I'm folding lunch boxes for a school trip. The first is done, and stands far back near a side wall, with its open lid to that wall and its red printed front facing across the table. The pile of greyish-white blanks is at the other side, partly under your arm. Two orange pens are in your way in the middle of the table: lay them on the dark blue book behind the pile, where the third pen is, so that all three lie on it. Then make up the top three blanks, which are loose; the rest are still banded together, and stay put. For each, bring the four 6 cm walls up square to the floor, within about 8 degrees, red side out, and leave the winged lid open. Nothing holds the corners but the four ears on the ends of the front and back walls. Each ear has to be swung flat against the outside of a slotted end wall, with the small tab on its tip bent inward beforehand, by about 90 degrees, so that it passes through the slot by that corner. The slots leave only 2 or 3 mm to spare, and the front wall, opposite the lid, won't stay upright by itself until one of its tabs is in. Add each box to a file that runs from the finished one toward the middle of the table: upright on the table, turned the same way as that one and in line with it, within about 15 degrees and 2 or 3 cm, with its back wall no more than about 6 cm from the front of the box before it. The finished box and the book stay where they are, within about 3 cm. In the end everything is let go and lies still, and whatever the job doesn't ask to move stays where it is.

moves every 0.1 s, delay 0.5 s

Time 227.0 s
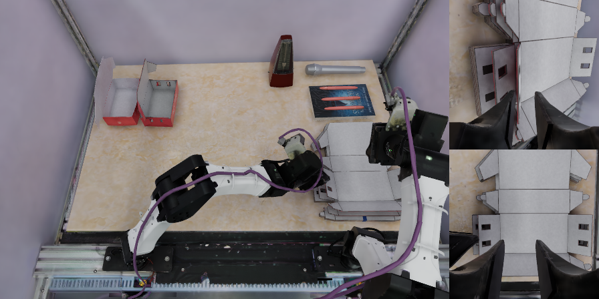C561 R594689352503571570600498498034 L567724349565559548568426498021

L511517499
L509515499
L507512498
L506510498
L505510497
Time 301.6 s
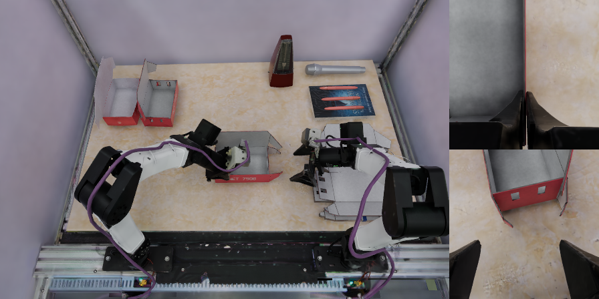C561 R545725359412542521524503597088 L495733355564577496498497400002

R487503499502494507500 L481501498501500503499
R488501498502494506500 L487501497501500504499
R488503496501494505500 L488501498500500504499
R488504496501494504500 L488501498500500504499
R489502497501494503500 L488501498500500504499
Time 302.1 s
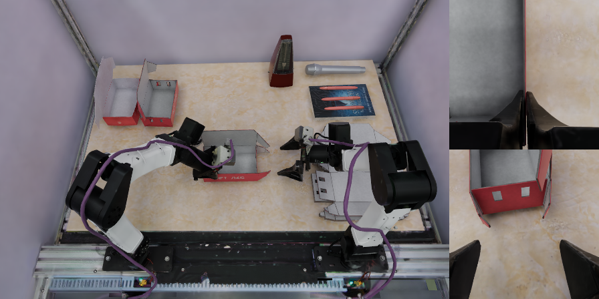C561 R535730367405526518519500598088 L484733356565576497497498400002

R490502498502495503500 L489501498500499504499
R490502499502494503500 L492500499500499503499
R492501499502495503500 L495500500
R493498499502496503500 L498500501
R494496499502496504500
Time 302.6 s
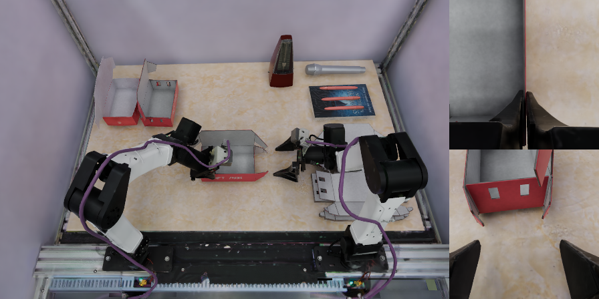C561 R533733368404523516516500599088 L483733356566575496496499400002

R495495498502496503500
R495496497501496503500
R495496497501496503500
R496497497500497503500
R497498498500498502500
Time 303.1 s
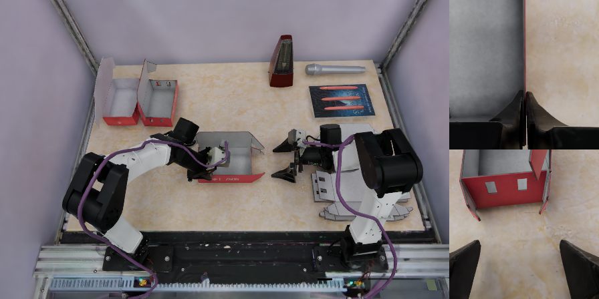C561 R531735368404523514514500599088 L480733355564577496496498400002

R499499499
hold
hold
hold
hold
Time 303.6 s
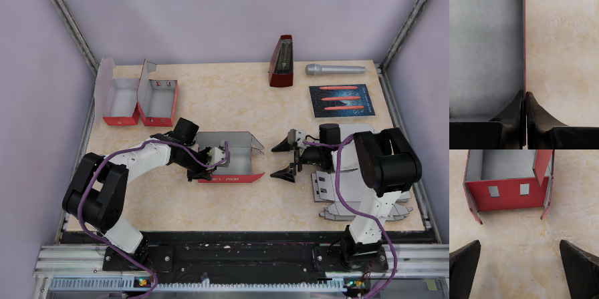C561 R530734368403521512512499599088 L480733355563577496496498400002

hold
R494500498500499500500
R489500496
R488501496500498500500
R490502497500498499500
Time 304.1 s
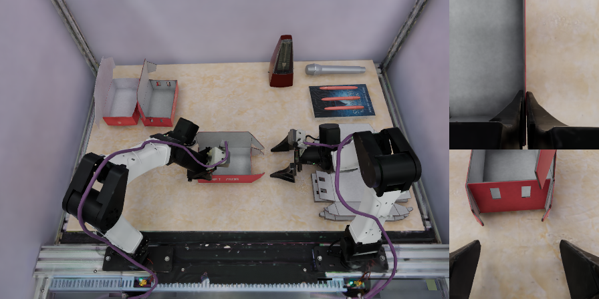C561 R529734367403520511511499599088 L480733355563577496496498400002

R493504498
R493504500499499498500
R492504501499499498500
R495504504
R495504502499500498500
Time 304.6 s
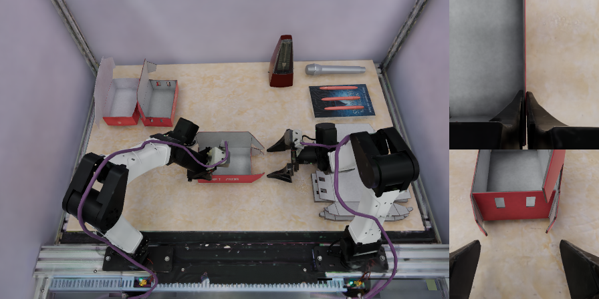C561 R526733367402519508507498600088 L480733355563577496496498400002

R495505501499500498500
R496505501
R498505502
R500504502
R500504502
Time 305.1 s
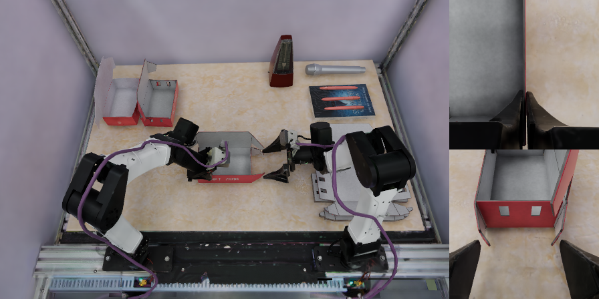C561 R523733366402518504504497600088 L480733355563577496496498400002

R501504502
R501504502
R501503502
R501502502
hold
hold
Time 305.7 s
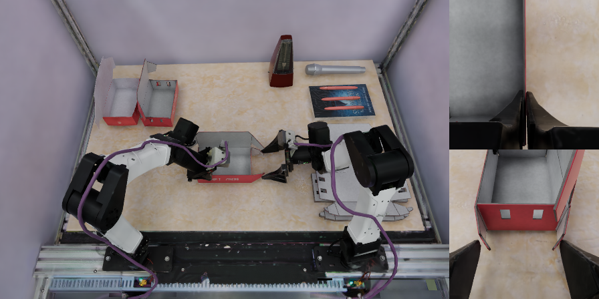C561 R522733366402519503502498600088 L480733355563577496496498400002

R500500500500500500460
R500500500500499500460
R500499500500499500471
hold
hold
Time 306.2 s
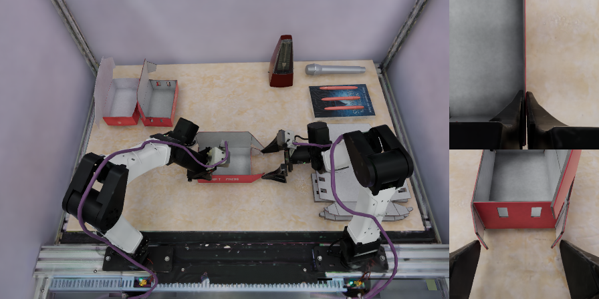C561 R522734366402520504504499600088 L480733355563577496496498400002

hold
hold
hold
hold
hold
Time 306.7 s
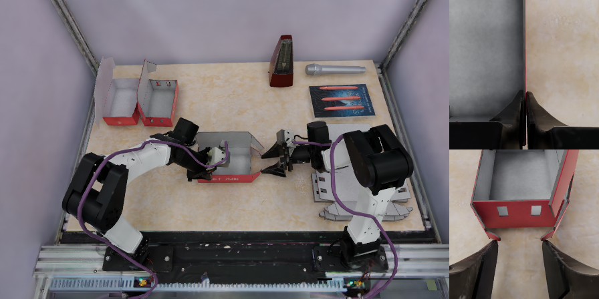C561 R522734366402521504504500600049 L480733355563577496497498400002

hold
hold
hold
hold
hold
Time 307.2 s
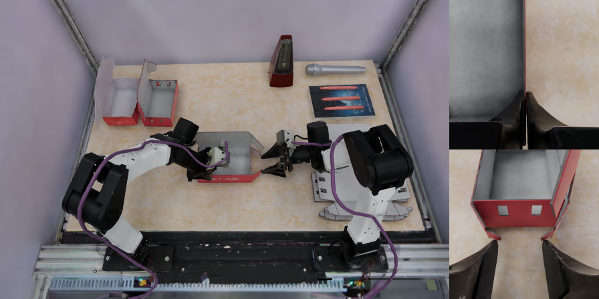C561 R522734366402521504504499600049 L480733355563577496497498400002

R499498499
R497497500
R496497500
R494497500
R493497500
R492497501
R494498501
R495499502
R497499502
R497500502
R497500502
R497500502
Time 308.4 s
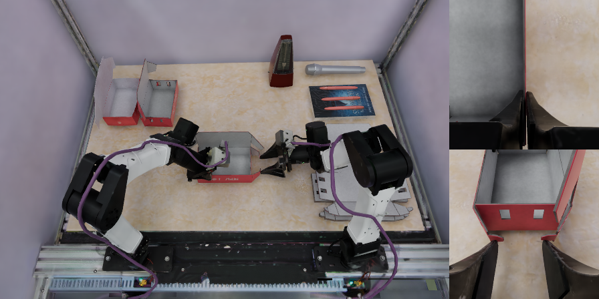C561 R521734366402520503502499600049 L480733355563577496497498400002

R498501501
R499501501
R500502501
R501503501
R501503501
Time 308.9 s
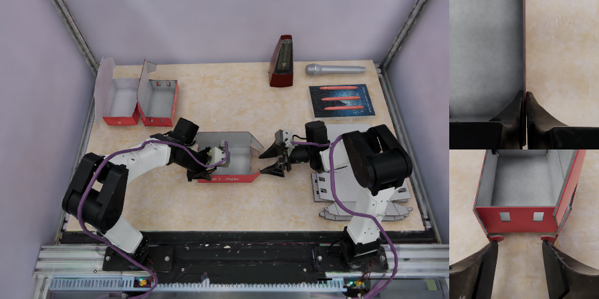C561 R520733366402520502502499600049 L480733355563577496497498400002

R501503501
R501503500
R501503500
R501502500
R501502499
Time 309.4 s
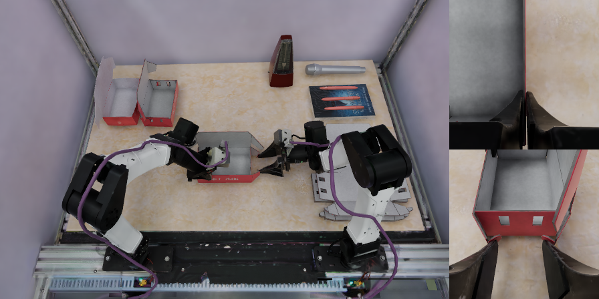C561 R519733366402520502502498600049 L480733355563577496497498400002

hold
hold
hold
R501501499500500500486
R501501499500500500486
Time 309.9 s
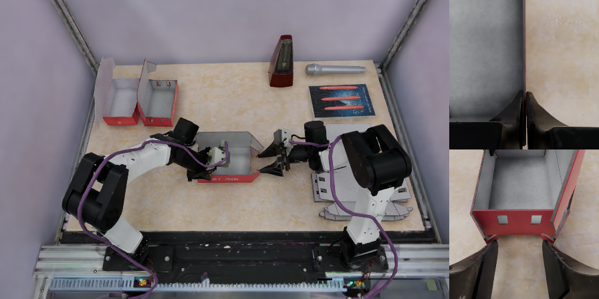C561 R519733366402520503503498600049 L480733355563577496497498400002

R501501499500500500489
hold
hold
hold
R503500500
R506500500
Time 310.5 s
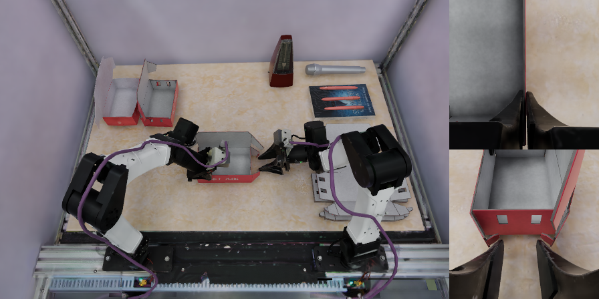C561 R519733366402520503503498600036 L480733355563577496497498400002

R508500501
R507500500
R505498499
R502497499
R500496498
R500495499
R500495499
R500495499
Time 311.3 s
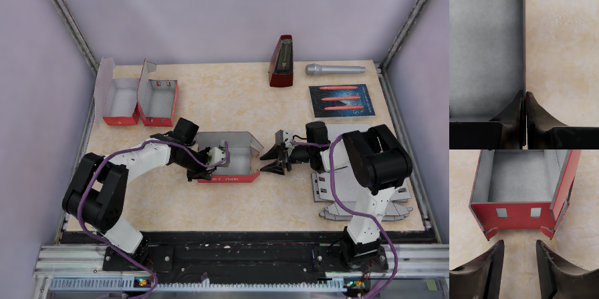C561 R521734366402521504504499600035 L480733355563577496497498400002

R500494500
R499494500
R499495501
R499495502
R499495503
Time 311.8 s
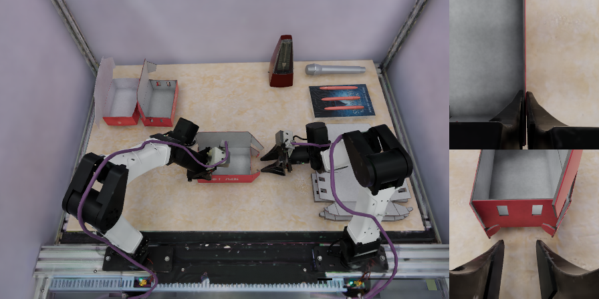C561 R521735366402522504504500600035 L480733355563577496497498400002

R499496503
R500496503
R500497502
R500498501
hold
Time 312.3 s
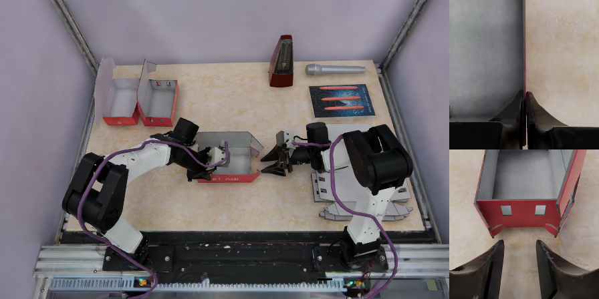C561 R521735365402521503503500600035 L480733355563577496497498400002

hold
hold
R500500500500500500540
R500500500500500500540
R500500500500500500540
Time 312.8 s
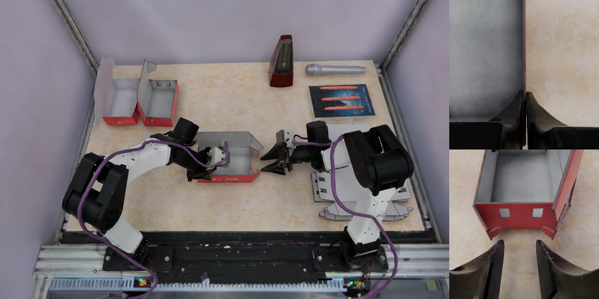C561 R521733366402520503503499600035 L480733355563577496497498400002

R500500500500500500516
R500500500500500500512
hold
hold
hold
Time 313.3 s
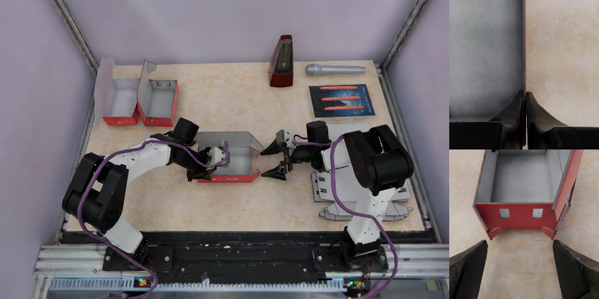C561 R521733366402520503503499600075 L480733355563577496497498400002

hold
R500504501500502500500
R499508501500504500500
R497509501500504500500
R496513499498503499500
R495516498496502498500
R493517497495501498500
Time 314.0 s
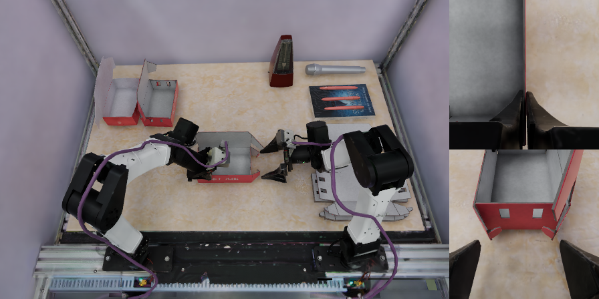C561 R521733366402520503503499600088 L480733355563577496497498400002

R491516496495500497500
R490514496495499497500
R493513498496500497500
R496513499495501497500
R498515498495502497500
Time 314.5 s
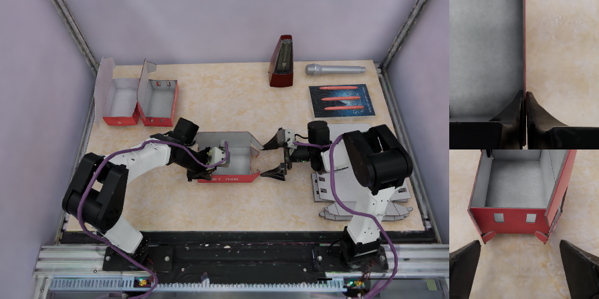C561 R521732368402518505504494600088 L480733355563577496497498400002

R498516498494502497500
R498516498495502497500
R498515498495502497500
R499512499496502497500
R499507500498502498500
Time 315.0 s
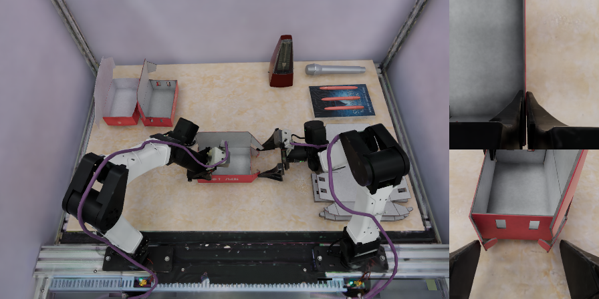C561 R518732367402517502501494600088 L480733355563577496497498400002

R500503501
hold
hold
hold
hold
R498501499500499500468
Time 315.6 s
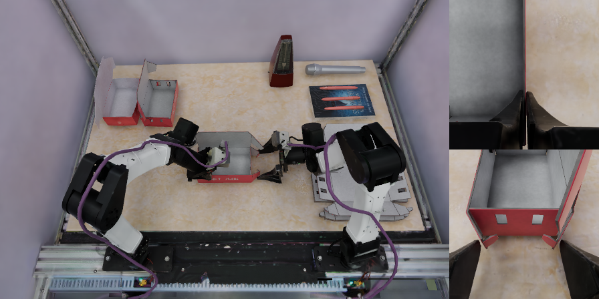C561 R518736366402520503503498600088 L480733355563577496497498400002

R496501499500499500468
R494501499500499500476
R492500499500498501500
R490499499500497501500
R489498499500496501500
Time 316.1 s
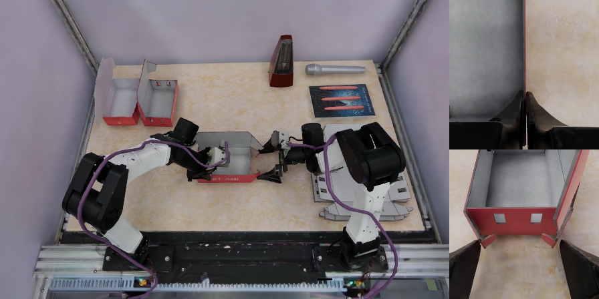C561 R518736367402520503503499600084 L480733355563578496497498400002

R489496500501496501500
R489495501501496501500
R488494501502496501500
R490494501501496501500
R492494501502497501500
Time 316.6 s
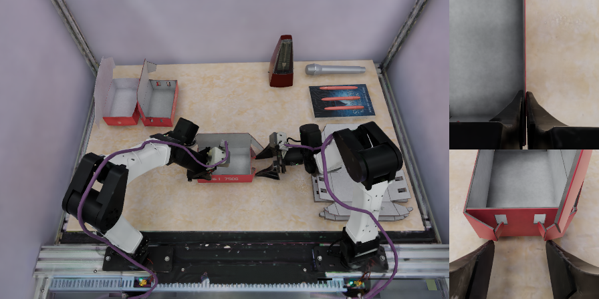C561 R516737366402521503503500600057 L480733355563578496497498400002

R494494501501497502500
R495494501502497502500
R495494501502497502500
R495494501502497502500
R496494501502497502500
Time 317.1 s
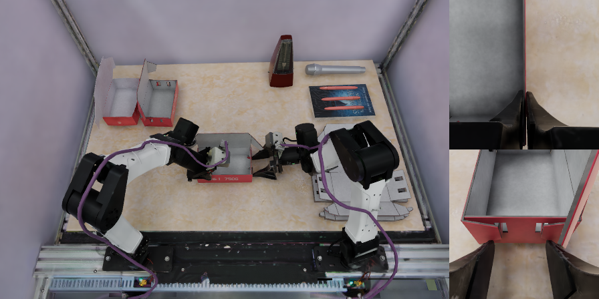C561 R514738366402521501501500600057 L480733355563578496497498400002

R496494500502498502500
R497494499502498502500
R497494499502498502500
R497494499502498502500
R497494499502498502500
R498495499502498502500
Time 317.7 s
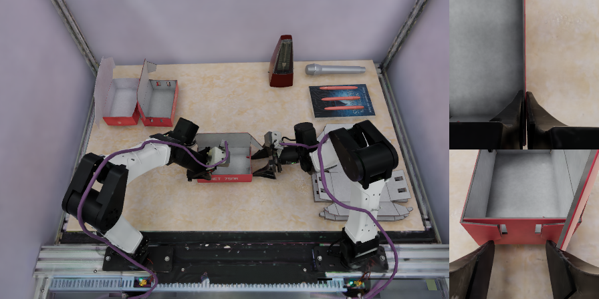C561 R514738366402522500500501600057 L480733355563578497497498400002

R498495499502498502500
R498495499
R498495499
R498496499
R499496499
R499497499
R499497499 L502500499
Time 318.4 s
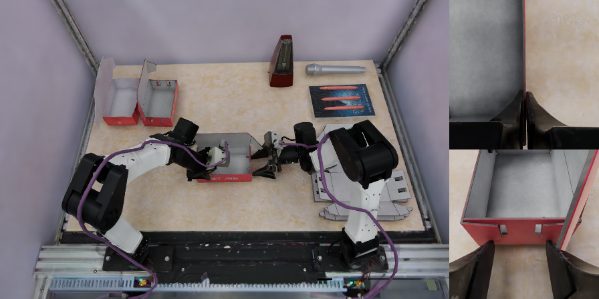C561 R513738367402522500500500600057 L480733355563578497497498400002

R499498499 L502500499
R499498499 L502500499
R500498499 L502500499
L502500499
L502499499
